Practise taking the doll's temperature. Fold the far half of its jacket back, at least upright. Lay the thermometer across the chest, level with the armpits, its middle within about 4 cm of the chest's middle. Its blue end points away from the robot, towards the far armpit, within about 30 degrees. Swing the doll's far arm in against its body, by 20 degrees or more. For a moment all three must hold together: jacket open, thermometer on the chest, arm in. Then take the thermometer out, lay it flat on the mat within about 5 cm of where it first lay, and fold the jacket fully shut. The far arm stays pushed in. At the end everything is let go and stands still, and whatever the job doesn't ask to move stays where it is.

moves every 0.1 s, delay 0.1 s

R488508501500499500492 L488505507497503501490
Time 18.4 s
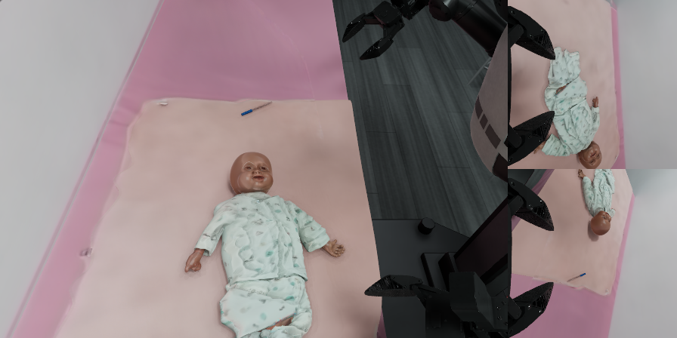C551 R567658489425559470462499593093e676639456 L540661298423559524527496596093e657649305

R476516502500498499492 L477509515494507501491
R463524502500497499482 L465515524491511501478
R456529502500497499486e475502528 L457517527488512502482
R453531501500496499479e471501529 L455519531488513502473
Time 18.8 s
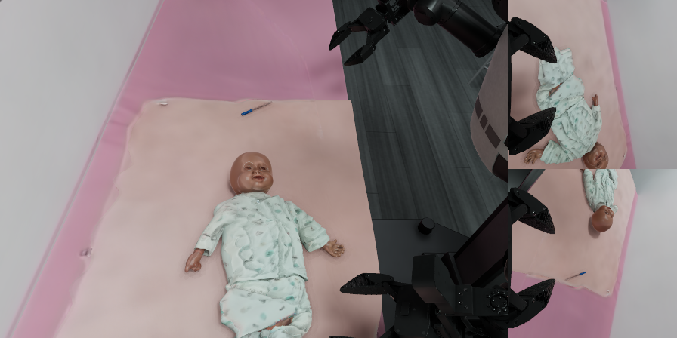C551 R556666491427560469461499592080e670640462 L529665304424560525537508593078e652649301

R455531501500496499485 L456519532489514502480e465496476
R454531502500496499479 L456519530488514502472e462495477
R454531502500496499485 L456520529488514502480
R454530503500496499477 L455519530488513502473
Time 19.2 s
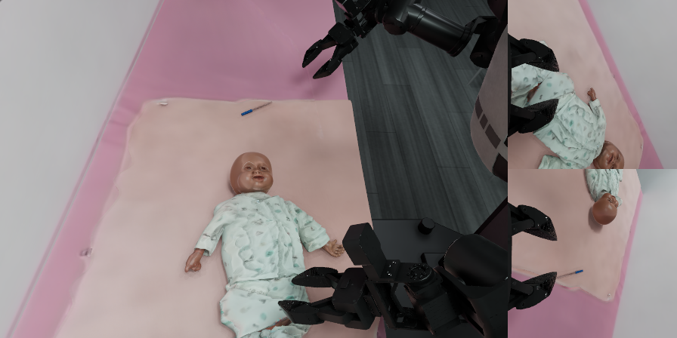C551 R537679492429562466456499590056e656642471 L511672316427561529553524581048e637648292

R454530503499496499483 L456519528488513502481
R456529503500497499487 L455519529487514503473
R460527503500498499494 L455521527487513503480
R462526502500498499500 L458521527488512502478
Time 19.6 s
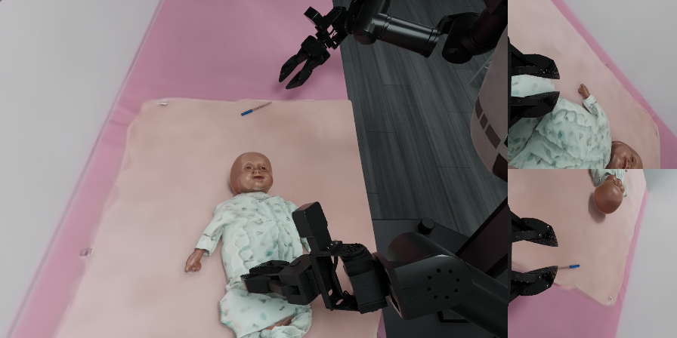C551 R519691494432563462451499587036e638641477 L492680328430563532565540564018e619645290

R462526503500498499500 L460520524488511502486
R465524502500498499500 L461520524489511502495
R468522503500498499500 L464521524491510501500
R481511502 L465521522491509501500
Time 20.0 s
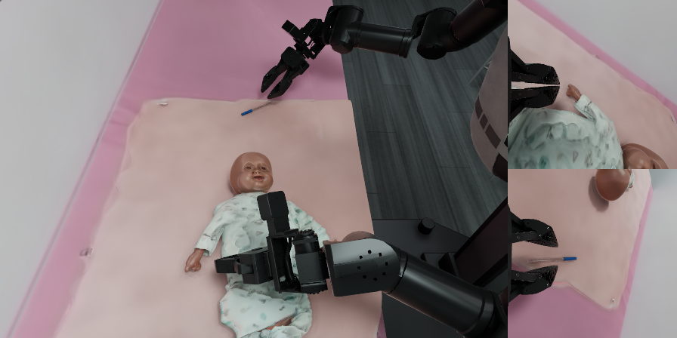C551 R505702495434563460448500586035e621639478 L476688338433566533573551546000e602640295

R493502501 L464521522490509502500
R498499501 L467520521491509502500
L471518518492508501500
L484511509495504500500
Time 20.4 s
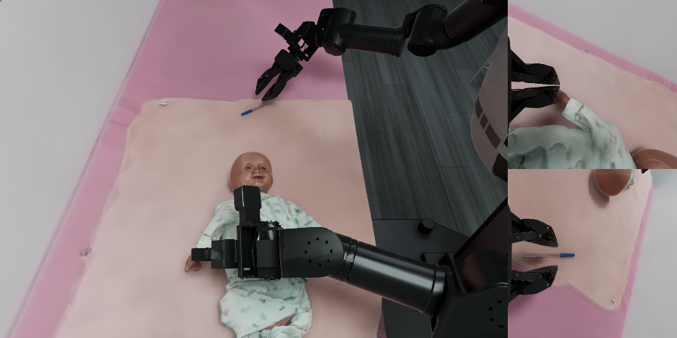C551 R502704495434564459448500585035e615637478 L462696347435568533576558529000e588634304

L495503503
hold
hold
hold
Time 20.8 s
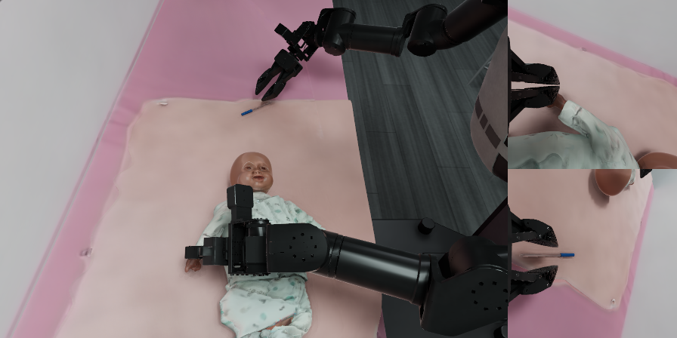C551 R502704495434564460448500585035e614637478 L460698348436570532577559526000e583631308

R497509497 L500508501
R493518494 L500515501
R494520492499501499494 L501520500
R495516492499501499494 L501520500
R496511495500500500495 L501515500
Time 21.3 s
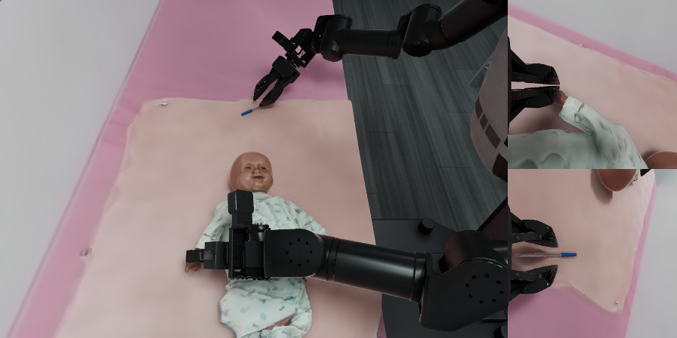C551 R500710494434564460448500586032e611636477 L459704348435569532576560525000e582630310

R497509496 L501511500
R498508498 L504506497500502498500
R498508497 L510505494499504496500
R499505498499500500472 L514504491497506494500
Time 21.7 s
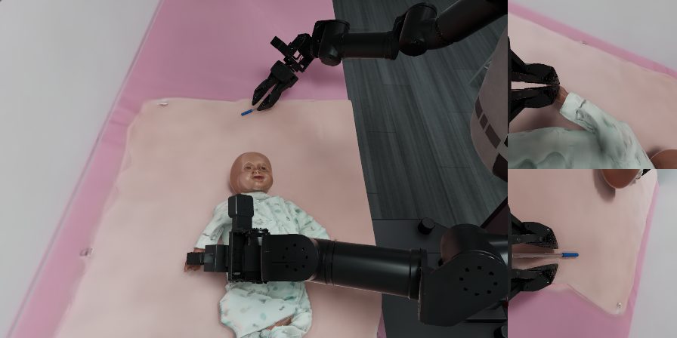C551 R499713493434564461448499586029e607635476 L460706348437570534577559523000e581629311

R500502498499500500472 L516504490497507494500
R500501499500501500482 L518504490496508494500e502496481
R500501499500500500494 L519504490496508494500e502496481
R501501498500500500494 L520504491495509494500
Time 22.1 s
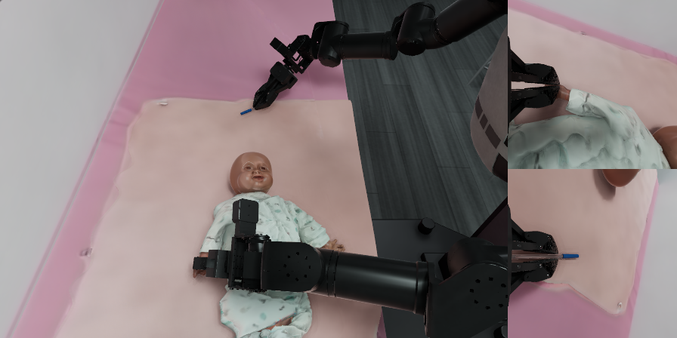C551 R498714493434564461449499586008e606635476 L465706345446576537584553513000e581628306

R501501499499500499494 L520504492495508494500
R501490499 L518504493496507494500
R501480499 L517504494496507495500
R499473500 L512490496497504497500
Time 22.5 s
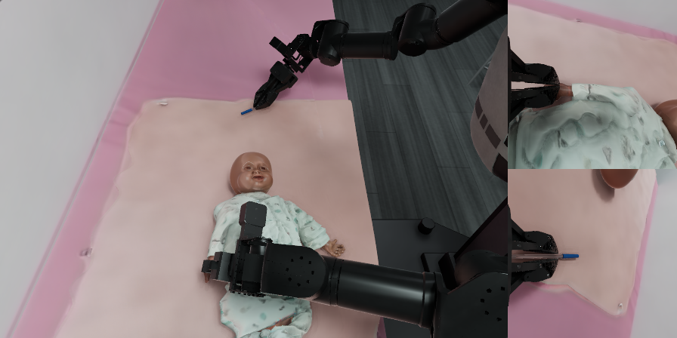C551 R499712492434564460449501586008e608635476 L472706342456581538588548500000e582627300

R500473501 L507477497
R500483501 L513470496498508502514
R500494500 L522470493496514504513
L533479486493518505527
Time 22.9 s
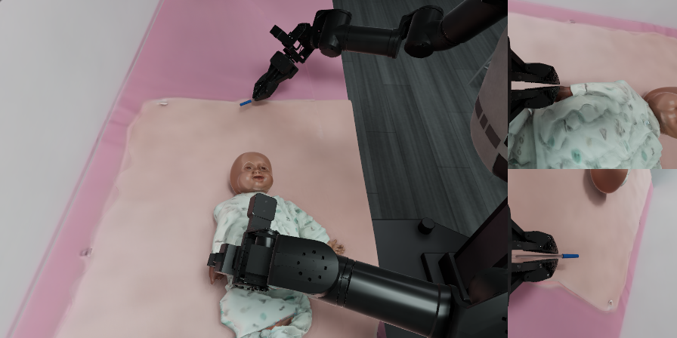C551 R498704493434564460448500586008e612637477 L477697341460583539588547490005e585626292

L539484487492521506520
L541495486491521505513
L541502486492519504505
L538505488493517503500
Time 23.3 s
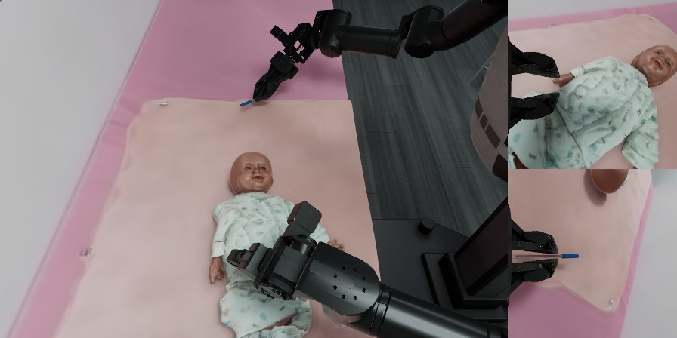C551 R498704492434564460448500586008e613637477 L492692337464584541576552460027e594623277

L535506488493516503500
L520504493496509502500
L508503496
L502501500
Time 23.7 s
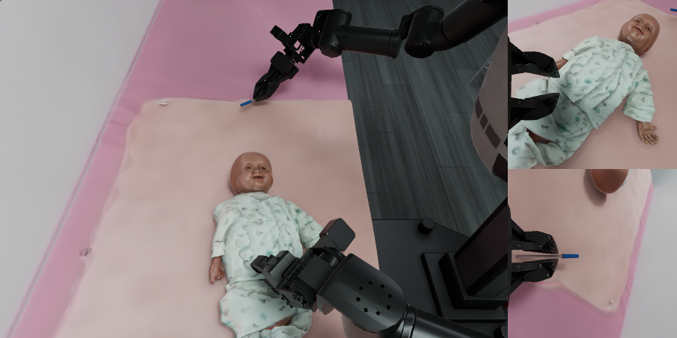C551 R498704492434564460448500586008e613637477 L503693333468586540566551444028e599620270

hold
hold
L502511500
L502522501
L502523502
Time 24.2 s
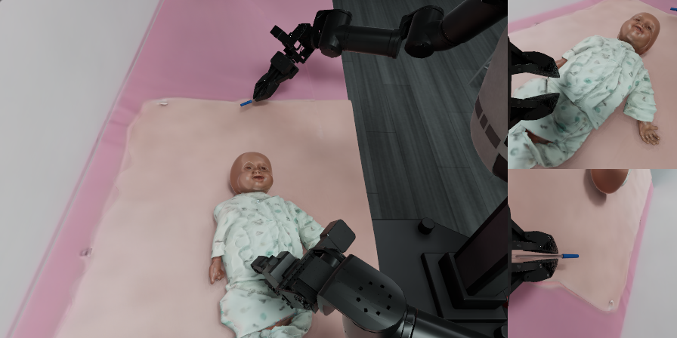C551 R498704492434564460448500586008e613637477 L503697333467586540565551444028e599621271

L501518503
L499510503
L499505504
L498502506
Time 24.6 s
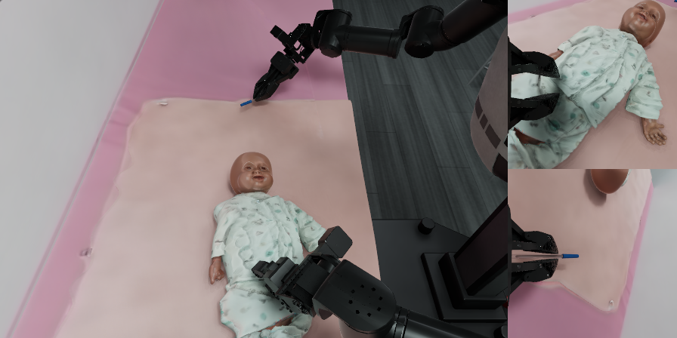C551 R498704492434564460448500586008e613637477 L503702334468586540566551444028e598622273

L496501508
L496500507
L497501507
L499500505
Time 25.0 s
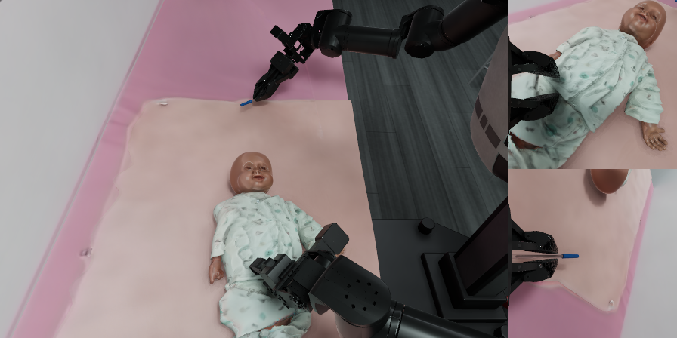C551 R498704492434564460448500586008e613637477 L501702336468586540566551444028e597623274

L501498504
L501494503502500500500
L501490503504499501500
L500487503509499505500
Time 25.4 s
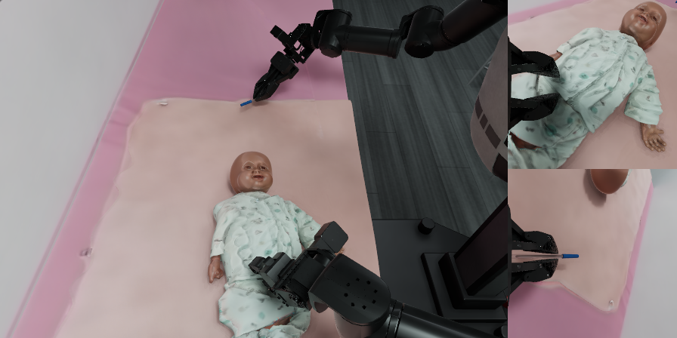C551 R498704492434564460448500586008e613637477 L501701336468585541566551445029e597623274

L499486503513499509500
L500487500515499510500
L500488499515499510500
L499490499515496506500
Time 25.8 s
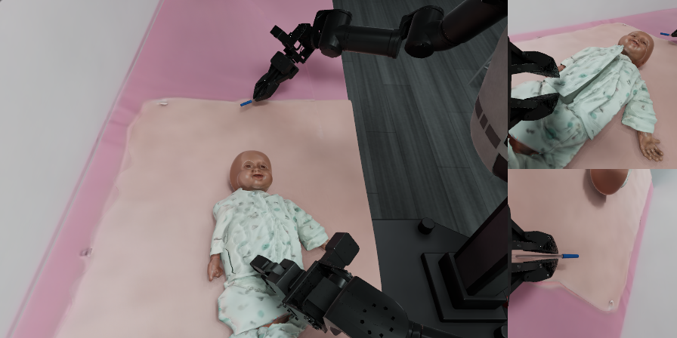C551 R498704492434564460448500586008e613637477 L501695337456571555558569457029e603622270

L497492499515495503500
L494492498514493499500
L491493497513491495500
R500494486 L489491501512491492500
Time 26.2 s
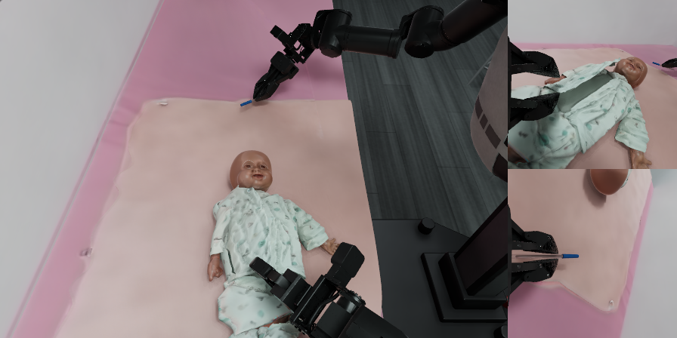C551 R498704492434564460448500586008e613638476 L499691337450557565559577477029e606624269

R501489472501501499494 L488491501511491490500
R500483456502501499494 L488491500510491489500
R501480448502501499494 L489490499510491489500
R501477443501501500494 L489490499509491489500
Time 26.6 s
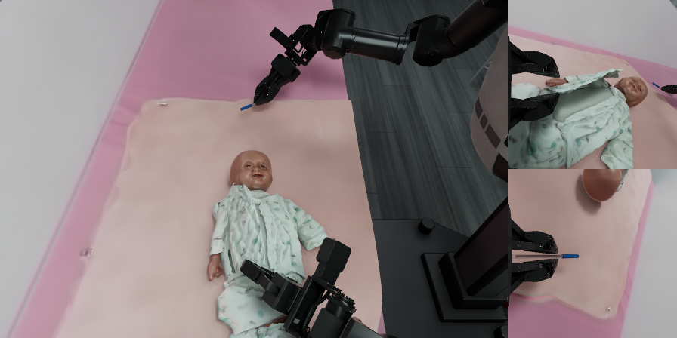C551 R499699480435566463451501587008e619642472 L495688337450555567573569498029e605626271

R501478443501501499494 L489491499509491488500
R501478443 L488491500510491488494e497507509
R499477443501500499494 L487491499510491489494e496507509
R500478443501501498494 L488493498510490488494
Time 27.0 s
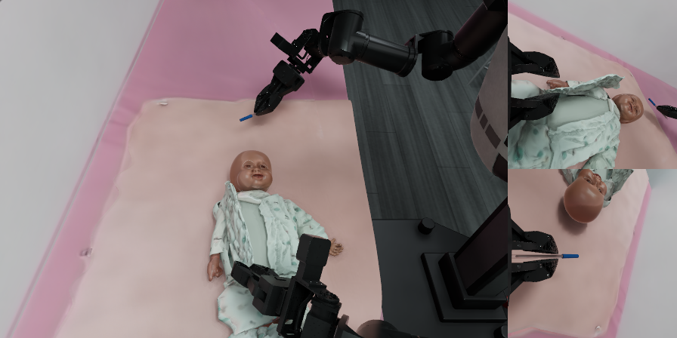C551 R500691458436568465453501588008e622647463 L491686336451555568583553516027e604627273

R499475442501501500494 L489496496509491488500
R498475442501501500494 L488495499509491489500
R499477442501501499494e484500483 L487497499509490488500
R498480440501500500494e482499480 L488499500509491488500
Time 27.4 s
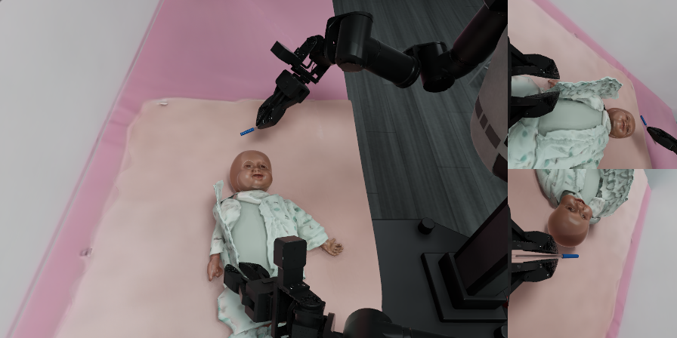C551 R501682433437572469457502590008e618649452 L487685335452556568588532536023e601628277

R498484441502500500494 L487499499509491488500
R499494440501500499494 L486500499509491488500
R499498441501500499494 L485500499509491488500
R501505445501501498494 L486502499510490488507
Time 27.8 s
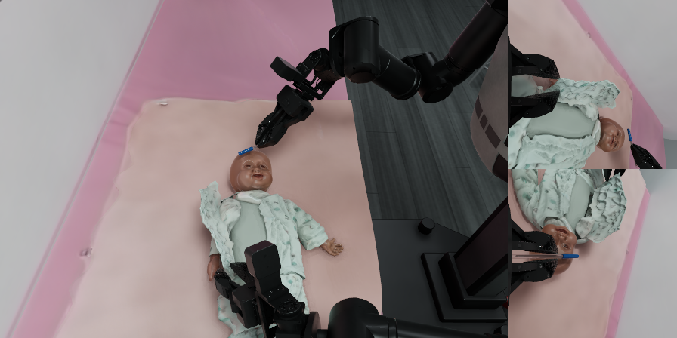C551 R501679413438573471458500591008e612649443 L483687334453556568586513549023e597629281

R501508445501501498494 L486502499510490488507
R501510446501502498494 L488504500509491487509
R500509450501502498494 L487504500509491488506
R500511456 L488504500509491488507
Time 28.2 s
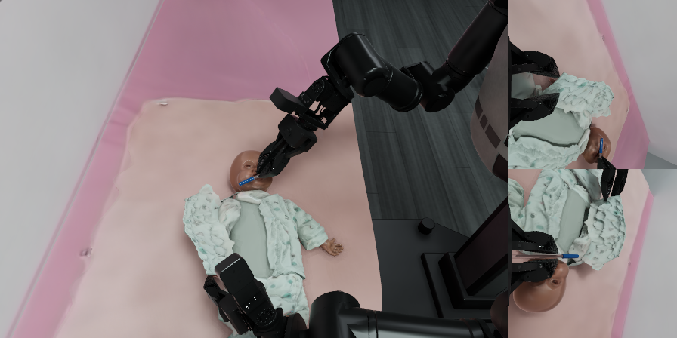C551 R501683391439575474461500592008e608648433 L478689333454556569579490561030e590628287

R500513460 L489506500509490487505
R501517467501500499494 L488504498506494493507
R501518472 L488503496502499499506
R501511484 L493502496
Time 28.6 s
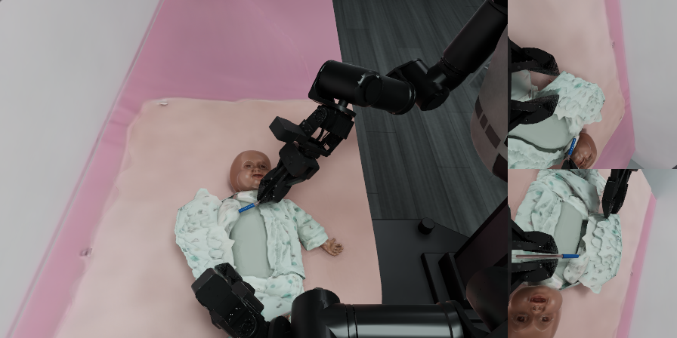C551 R501689375440576475462501593008e604646433 L474692332454556569570475567037e584625293

R501503495
R498498501 L500499502
R498499500 L500499503
R498499500 L500499503
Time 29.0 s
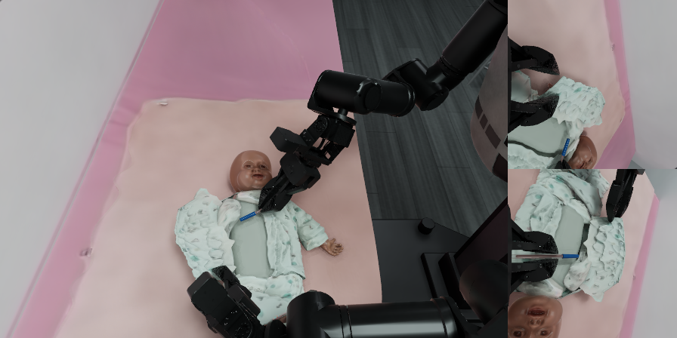C551 R502691373441576475462501592008e604646432 L472692331454556569570475567039e582624294

R498498500
hold
hold
hold
